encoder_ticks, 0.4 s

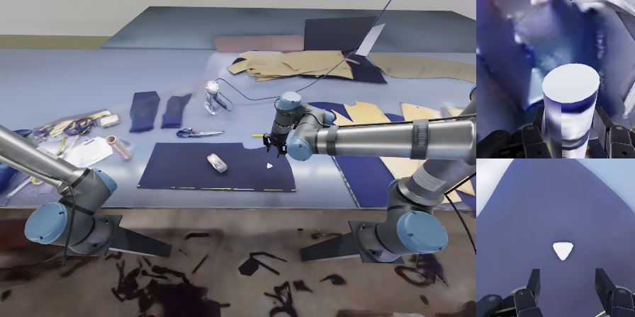R joints -29 -105 -106 -59 90 95, 379 -188 121, -1 0 -100, -58 -82 1, 54. L joints -19 -123 -74 -74 103 79, 302 1235 160, -22 5 -97, -16 -99 -1, 49. Camera -112 -14 770, 57 1 -82, 2 -100 1
1717,852,840,1378,3073,3134,54,1827,646,1205,1203,3223,2944,49

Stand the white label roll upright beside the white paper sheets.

1717,852,840,1378,3073,3134,54,1862,790,1020,1166,3049,3144,8
